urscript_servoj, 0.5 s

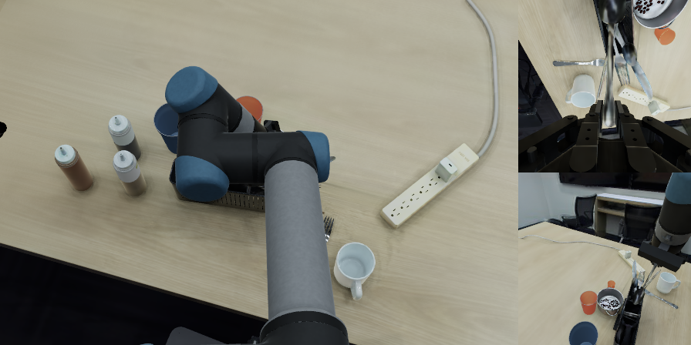R joints -154 -84 110 -111 -119 -66, 423 217 274, 13 -48 -87, 99 8 11, 14. Camera -26 52 1360, 36 17 -92, 42 -91 0
servoj([-2.6951, -1.4607, 1.9237, -1.9325, -2.0806, -1.1456])
rq_move(212)

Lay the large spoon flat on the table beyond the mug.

servoj([-2.8358, -1.5866, 2.0719, -2.0690, -1.9889, -1.0183])
rq_move(254)
